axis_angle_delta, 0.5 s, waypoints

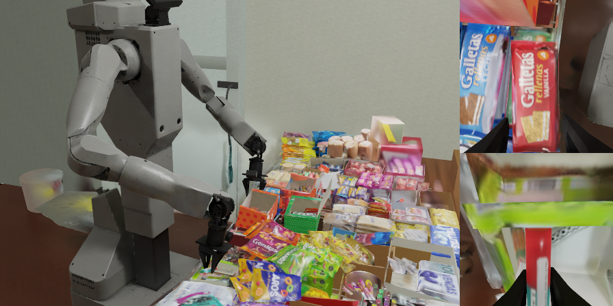R 545 -391 69, -10 -20 -98, 99 5 -12, 20. L 442 145 79, 11 -41 -91, -96 -26 0, 48. Base. Camera 1213 -1496 933, -45 83 -34, 88 47 0

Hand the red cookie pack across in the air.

right position: 0.1 2.8 -2.4; rotation: 0.96 0.29 0.00 17.2; gripper: 1.4
left position: 0.0 0.0 -0.4; rotation: -0.10 -0.31 -0.95 0.9; gripper: 3.4
base: 0.0 0.0 0.0
